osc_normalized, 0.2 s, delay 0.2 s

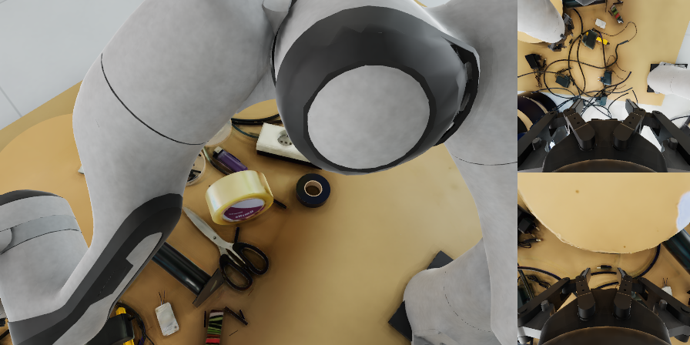R 505 117 52, 14 -10 -99, -61 -79 0, 53. L 329 319 312, 0 0 -100, -100 -1 0, 85. Camera 151 0 750, 32 -35 -88, -74 -67 -1

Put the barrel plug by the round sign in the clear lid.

[0.002, -0.003, 0.002, 0.001, -0.004, 0.000, -0.24, 0.000, 0.000, 0.000, 0.000, 0.000, 0.000, -1.00]
